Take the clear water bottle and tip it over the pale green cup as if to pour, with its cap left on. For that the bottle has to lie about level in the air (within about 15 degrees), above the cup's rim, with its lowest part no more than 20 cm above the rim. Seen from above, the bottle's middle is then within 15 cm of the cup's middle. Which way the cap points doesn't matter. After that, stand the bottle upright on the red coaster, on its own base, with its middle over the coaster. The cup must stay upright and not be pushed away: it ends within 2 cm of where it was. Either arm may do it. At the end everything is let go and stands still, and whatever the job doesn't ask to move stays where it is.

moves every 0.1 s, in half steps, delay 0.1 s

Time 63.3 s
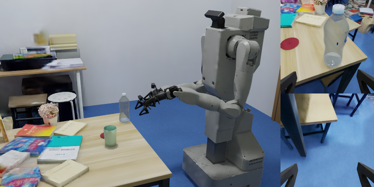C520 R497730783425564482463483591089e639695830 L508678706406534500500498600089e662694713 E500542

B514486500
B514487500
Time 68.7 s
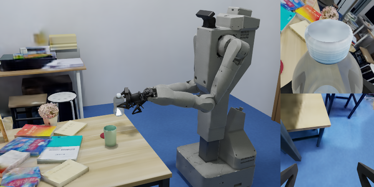C520 R484730788425564482463483591089e626695835 L463670680404527511491435576064e613681714 E500542

L462486430559496507490e457468460
L467486411555492508490
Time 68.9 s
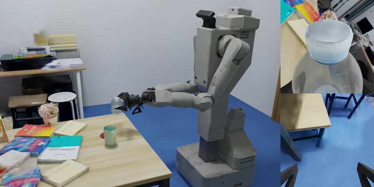C520 R484730788425564482463483591089e626695835 L459670677404521518493419558064e608677712 E500542

L473490396551490506490
L470488416551492506490e459462461
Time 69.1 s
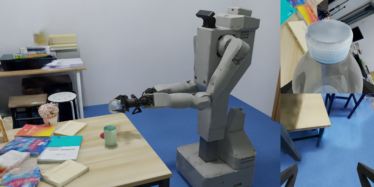C520 R484730788425564482463483591089e626695835 L457670663403517515491410543064e604674708 E500542

L469484441548496509490e466464455
L474488439540496509490
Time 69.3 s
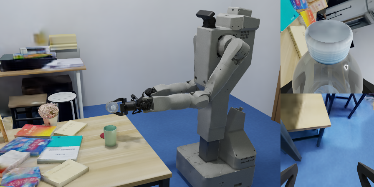C520 R484730788426564482463483591089e626695835 L454668659402510517494403525064e600671705 E500542

L482492435532494506490
L485490445529496507490
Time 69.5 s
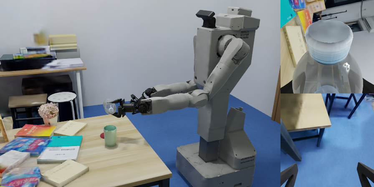C520 R484730788425564482463483591089e626695835 L452669652401507515495401513064e597667703 E500542

L488490476516500504490e492486471
L494490493e502496477
